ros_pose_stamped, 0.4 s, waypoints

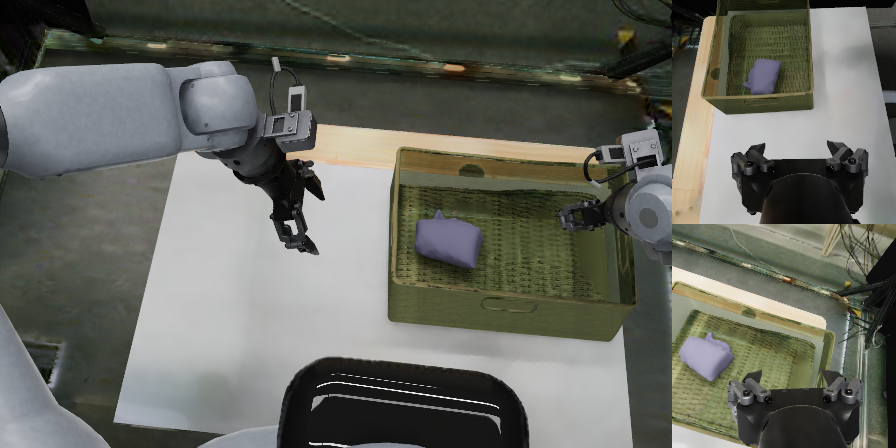R 539 -305 203, 48 -1 -88, 29 -94 17, 89. L 466 94 205, -1 -39 -92, -100 -3 3, 90. Camera 4 19 1130, 45 5 -89, 11 -99 0
right_pose: {position: {x: 0.5392, y: -0.3051, z: 0.2028}, orientation: {x: 0.955, y: 0.163, z: 0.243, w: 0.049}}
right_gripper: {position: 0.0889}
left_pose: {position: {x: 0.4659, y: 0.0935, z: 0.2050}, orientation: {x: 0.706, y: -0.680, z: 0.134, w: 0.147}}
left_gripper: {position: 0.0898}

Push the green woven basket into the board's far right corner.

right_pose: {position: {x: 0.5366, y: -0.3043, z: 0.2022}, orientation: {x: 0.955, y: 0.165, z: 0.241, w: 0.049}}
right_gripper: {position: 0.0898}
left_pose: {position: {x: 0.4676, y: 0.0952, z: 0.2049}, orientation: {x: 0.707, y: -0.679, z: 0.133, w: 0.144}}
